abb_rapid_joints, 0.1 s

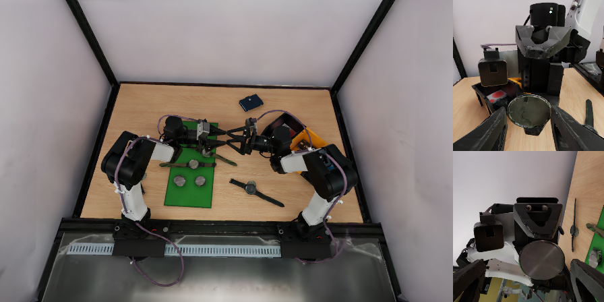R joints 25 99 35 67 -56 87, 294 -13 206, 15 99 4, 13 2 -99, 75. L joints -22 105 42 65 68 3, 300 11 196, 0 -100 0, -100 0 -10, 39. Camera -203 19 972, 50 -2 -87, 1 -100 3
T_ROB_R: MoveAbsJ [24.7,98.9,35.1,67.5,-56.2,86.6], vmax, fine, tool0;
T_ROB_R: g_MoveTo 75.0;
T_ROB_L: MoveAbsJ [-21.8,104.8,41.9,64.5,67.6,3.4], vmax, fine, tool0;
T_ROB_L: g_MoveTo 38.7;

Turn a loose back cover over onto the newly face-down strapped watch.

T_ROB_R: MoveAbsJ [25.3,100.5,35.1,67.0,-54.1,86.5], vmax, fine, tool0;
T_ROB_R: g_MoveTo 76.4;
T_ROB_L: g_MoveTo 32.9;
